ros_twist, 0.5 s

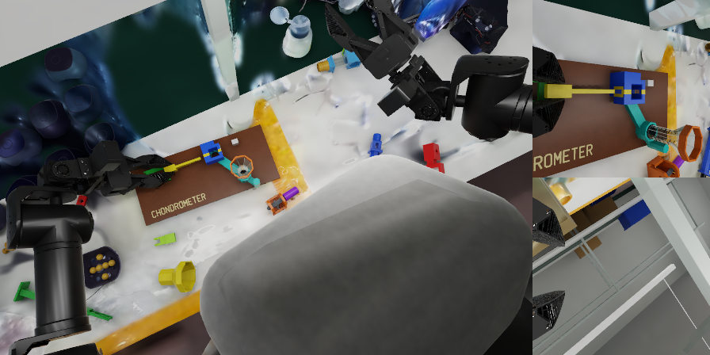R 516 -238 328, 89 41 21, 8 -58 81, 52. L 406 193 34, 0 -71 -70, -100 0 0, 16. Camera 145 34 873, 19 -7 -98, -34 -94 0

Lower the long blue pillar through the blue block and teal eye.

right_twist: {linear: {x: -0.017, y: -0.111, z: -0.076}, angular: {x: 0.39, y: -0.21, z: -0.28}}
right_gripper: {position: 0.052}
left_twist: {linear: {x: 0.000, y: 0.000, z: 0.000}, angular: {x: 0.00, y: 0.00, z: 0.00}}
left_gripper: {position: 0.000}
